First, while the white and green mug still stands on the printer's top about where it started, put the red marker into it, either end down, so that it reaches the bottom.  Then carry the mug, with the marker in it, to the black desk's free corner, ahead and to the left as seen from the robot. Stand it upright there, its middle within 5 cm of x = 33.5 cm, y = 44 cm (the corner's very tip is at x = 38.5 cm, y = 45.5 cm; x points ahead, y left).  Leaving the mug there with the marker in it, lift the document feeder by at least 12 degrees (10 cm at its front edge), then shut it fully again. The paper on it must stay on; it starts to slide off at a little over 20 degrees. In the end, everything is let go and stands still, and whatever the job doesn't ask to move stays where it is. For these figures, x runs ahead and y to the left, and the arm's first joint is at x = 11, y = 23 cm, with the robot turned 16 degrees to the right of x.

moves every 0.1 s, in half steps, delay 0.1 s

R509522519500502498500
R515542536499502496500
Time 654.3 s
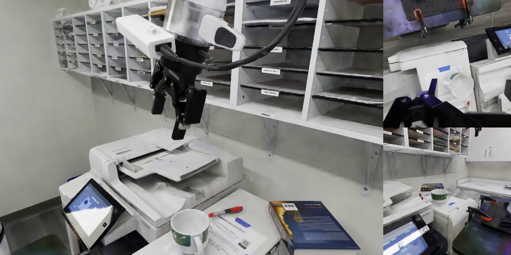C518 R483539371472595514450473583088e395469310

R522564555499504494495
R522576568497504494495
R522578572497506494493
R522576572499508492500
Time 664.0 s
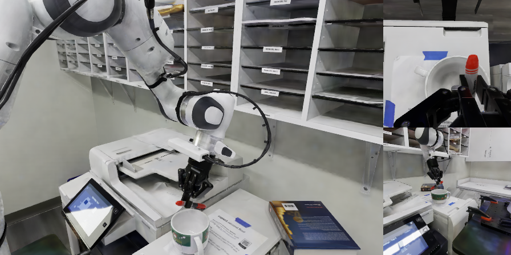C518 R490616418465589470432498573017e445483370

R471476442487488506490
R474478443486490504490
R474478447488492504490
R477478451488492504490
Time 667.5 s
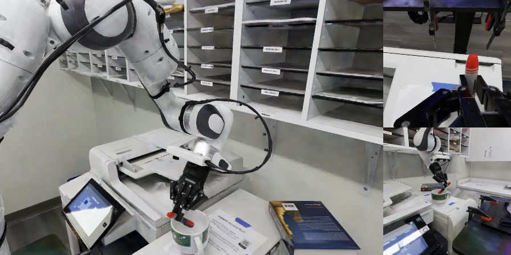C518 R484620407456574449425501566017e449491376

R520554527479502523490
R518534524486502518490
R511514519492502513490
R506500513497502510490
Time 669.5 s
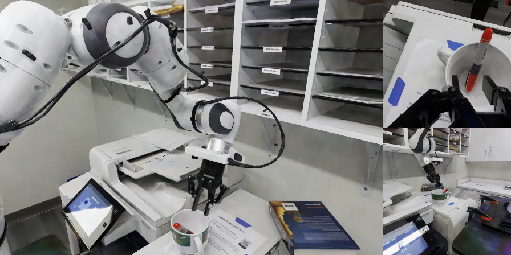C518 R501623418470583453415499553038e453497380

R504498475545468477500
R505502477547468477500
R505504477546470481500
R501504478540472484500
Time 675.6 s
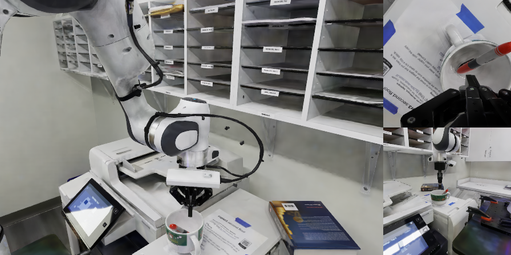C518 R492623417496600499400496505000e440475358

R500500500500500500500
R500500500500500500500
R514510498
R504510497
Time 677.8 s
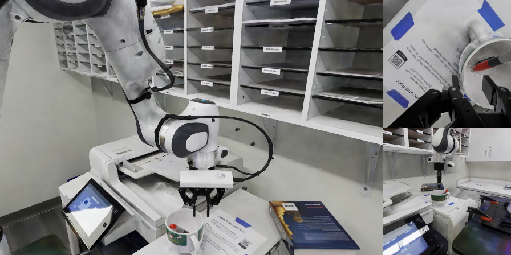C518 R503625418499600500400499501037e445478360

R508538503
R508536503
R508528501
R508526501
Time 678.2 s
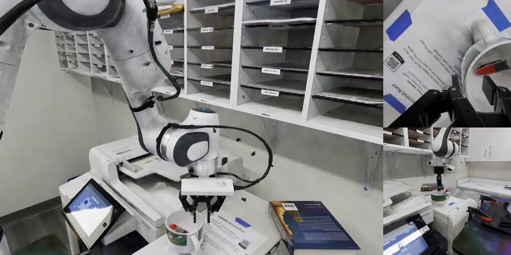C518 R503631419499600500400499500037e448481362

R508522501
R508522501
R506522501
R506520501
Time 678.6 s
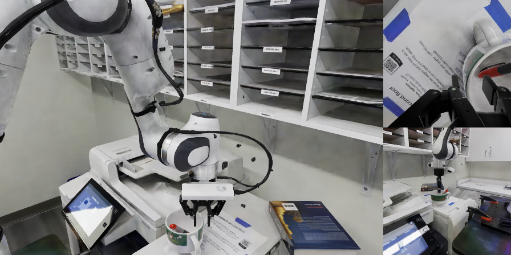C518 R503634419499600500400499500037e450483364

R506518501
R506516501
R506510501500502498490
R506508501500502498490
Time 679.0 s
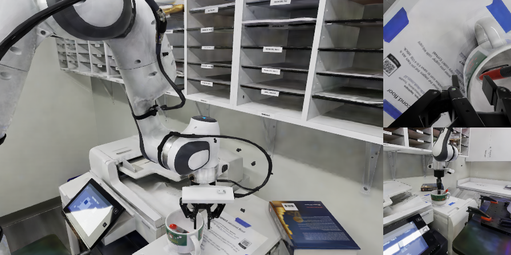C518 R503636419498600500400498500036e451484364

R506504501500502498465
R506504499500502498473
R504502499500502498475
R504502499500502498484
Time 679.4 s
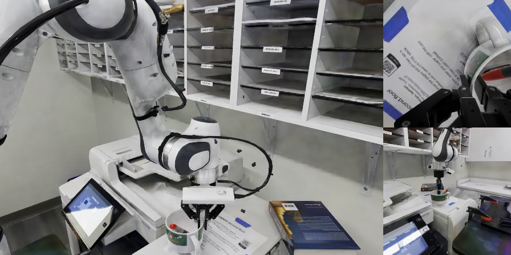C518 R503637419498600500400498500012e451484365

R502502500500502498492
R502504498500502498493
R502504498500502498493
R502504498
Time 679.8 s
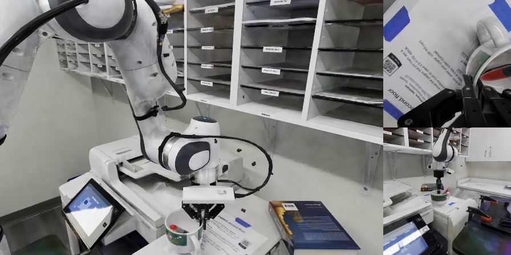C518 R504637419499600500400499500008e451484365

R502504498
R502502498
R502502498
R502502498
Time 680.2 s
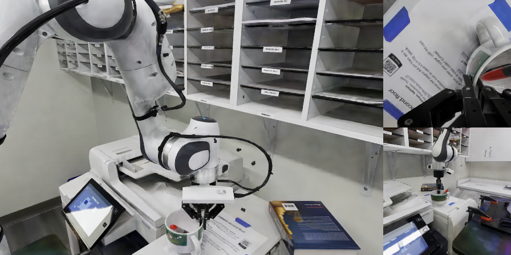C518 R504637419499600500400499501008e451484366

R500502498
R499502496
R499502496
R493478497501500504493
R489454495501498508493
R465434495499492510493
R438414493500486512493
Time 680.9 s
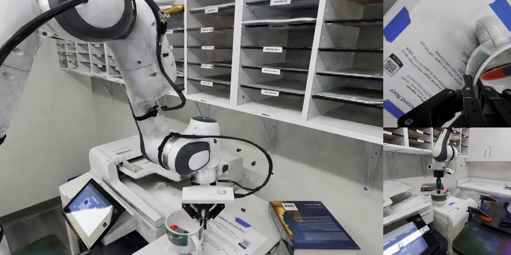C518 R504636419499600500400499501008e450484365

R416408492499480510493
R397404489501478508493
R389406486501478506493
R386408482499478506493
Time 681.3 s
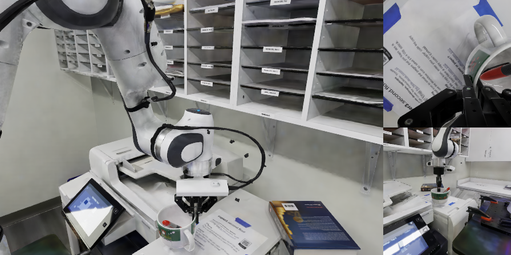C518 R496630419497600500400497494007e446479362

R388410480499476506493
R390410482499476504493
R391414484498476502493
R389416484498476502493
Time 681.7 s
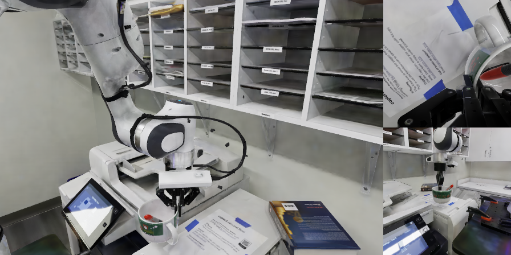C518 R483623418495600500401496484007e436473357

R389422484498476502493
R389424484498476502493
R389430486498476502493
R389434486498476502493
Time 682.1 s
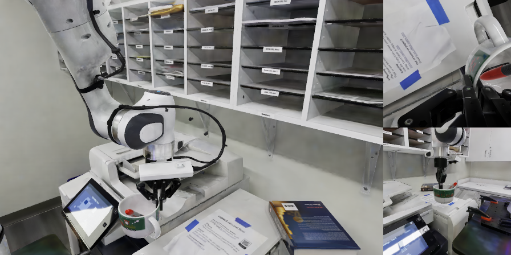C518 R469618418495600500403495475007e426469352

R389438488498476500493
R391442487498476500493
R391448489498476500493
R391452489498476500493
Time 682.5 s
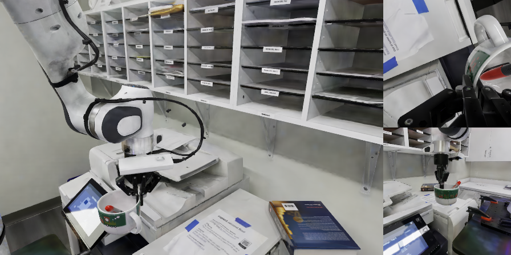C518 R456614418495600499406495466007e418466348

R394458491498476500493
R394462491500476500493
R394466491500476500493
R396468491500476500493
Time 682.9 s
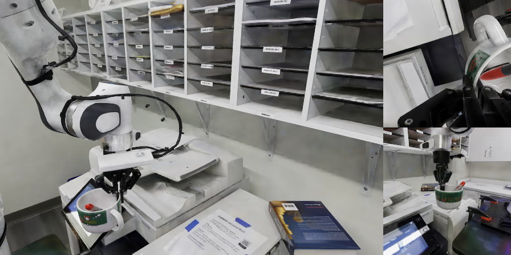C518 R440612419495600498410495456007e411465343

R397472489500476500493
R397474489500476500493
R399478484500476500493
R400480482500476498493
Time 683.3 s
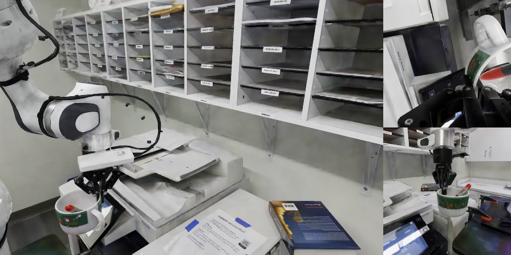C518 R425612419494600498416494447007e406465340

R404484476500476498493
R407488471500478498493
R434486475502484498493
R442492478504486497493
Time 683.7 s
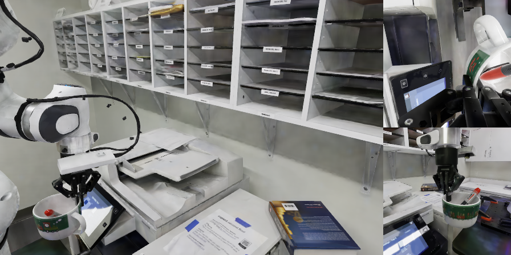C518 R411614416494600496422493438007e403465338

R450494479504490497493
R451498481504490497493
R462494485502492498493
R468498488502494498493
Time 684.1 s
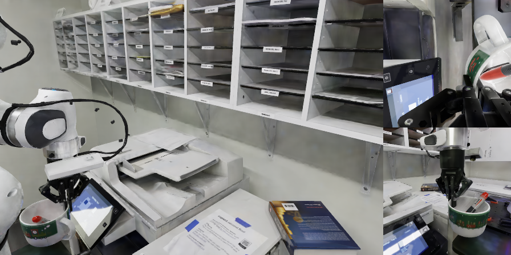C518 R404616413495600496426493433007e402465337

R475502494
R475506496
R475508496
R475508496
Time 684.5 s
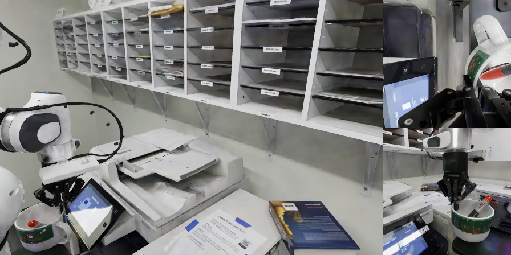C518 R402618411496600496427495432007e402465338

R475506497
R475506497
R478506499
R480500499
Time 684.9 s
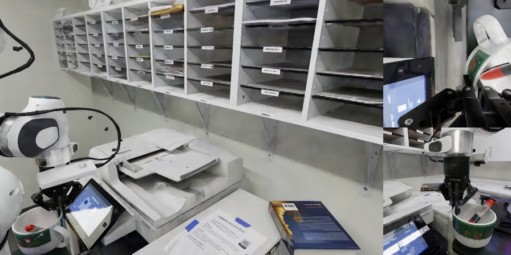C518 R400620411495600497427494432007e403465341

R484496500
R488492502
R490488501
R490488501
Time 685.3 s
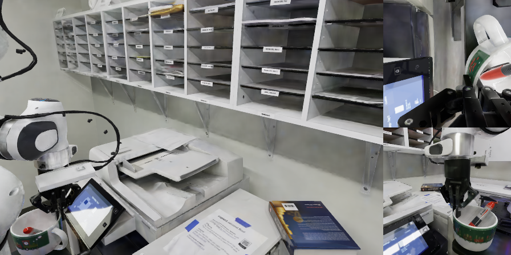C518 R399621410495600496427494432007e403465343

R490488501
R492488503
R496486503
R501488504
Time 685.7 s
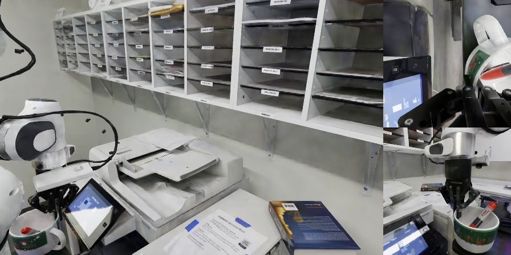C518 R398621410495600496427494432007e403465343

R502490502
R502494498
R501496496
hold
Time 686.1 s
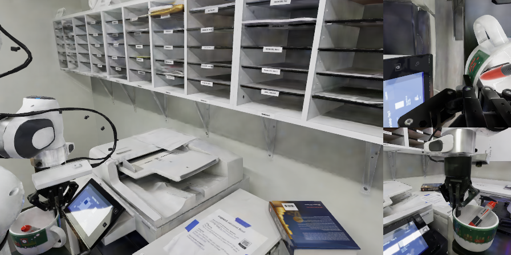C518 R398620411496600497427495432007e402465341

hold
hold
hold
hold
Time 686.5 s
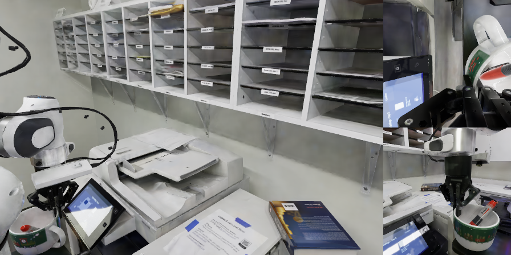C518 R398620411496600497427495432007e401465340

R500512502
R500520502
R500528502
R500534502
R501532504
R499528506
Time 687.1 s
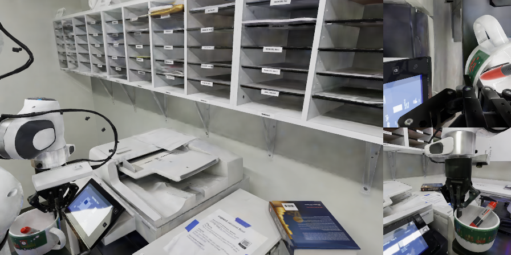C518 R398621410496600496427494432007e402465342

R497522507
R497518508
R497514508504498499527
R497512508504498499527
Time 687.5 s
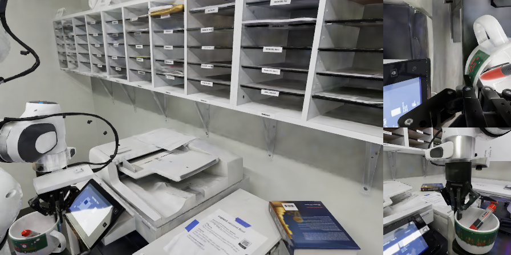C518 R398623410496600495427494432008e403465345

R497512508502498500525
R499514506502498500516
R498476502502500502507
R498436498
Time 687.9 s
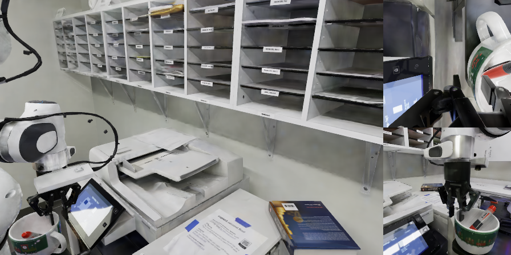C518 R398623411496600496427495431034e403465344

R509404507
R520380515
R540406528504496497505
R554442537504496499505
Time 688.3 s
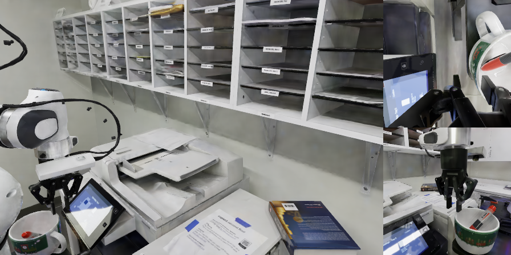C518 R400613414496600497426495433034e400465336

R564484539500494500507
R573512542496494503500
R574526550494494503505
R571534556497496505500
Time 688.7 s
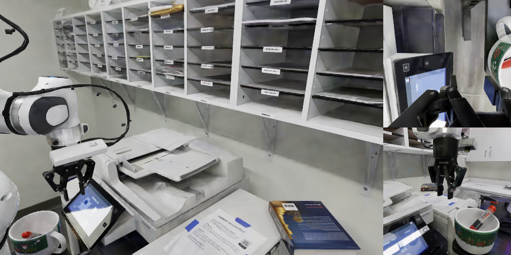C518 R410608420499600499426499433042e400465334

R568538563499496504505
R566538565499496506500
R566538565499496504505
R568538565
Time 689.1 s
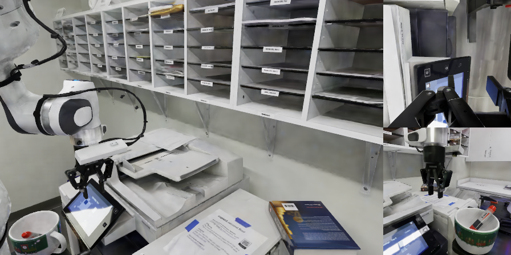C518 R421612428499600499427499432048e408466346

R568538565501498504505
R568540565
R568540565500500502505
R568540565
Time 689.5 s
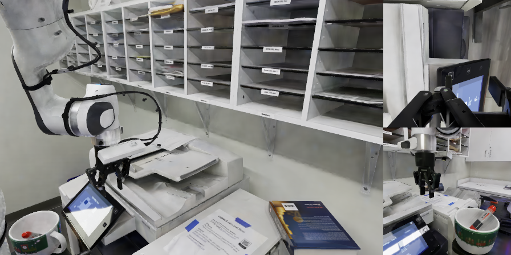C518 R430616436499600499427499431053e417468355

R568542565500500500505
R568542563
R547534546
R540542539
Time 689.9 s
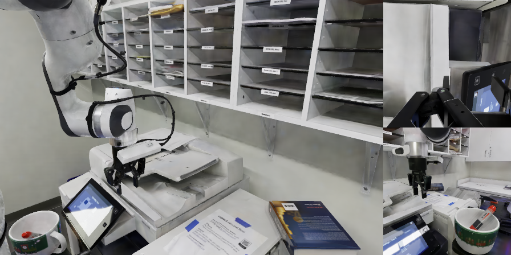C518 R442620446499600500427499431059e427473364

R533546532
R530546528
R521538519
R514538514500500500507
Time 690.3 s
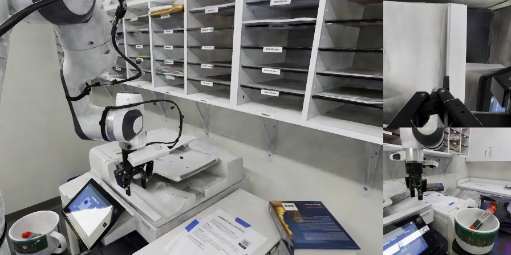C518 R447625450499600500427499431059e432477370

R507536509500500498507
R505536505500498498505
R503534504
R500530502
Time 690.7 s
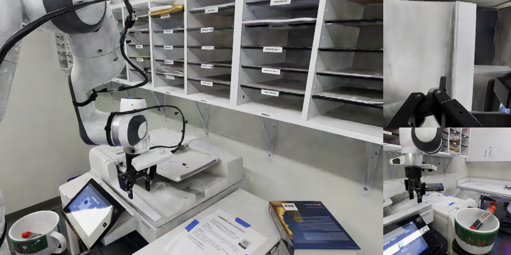C518 R449629452498600500427499431067e435480373

R500528502
R500528502
R502526502
R502522502
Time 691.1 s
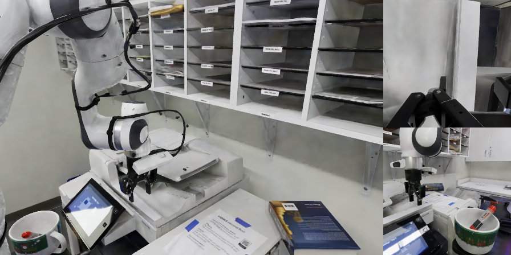C518 R449633452498600500428499431067e437482375

R500516500
R500510500
R500508498
R500506498
